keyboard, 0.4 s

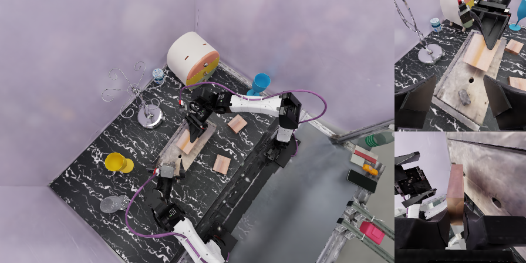R -9 855 215, -61 45 -65, 33 89 31, 21. L -101 819 118, 12 16 98, 99 4 -13, 90. Camera 1056, 1 96 28, 100 -1 0

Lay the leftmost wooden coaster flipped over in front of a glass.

R> a6 r3 s13 e3 x21 L> a1 r16 w12 k8 e15 j3
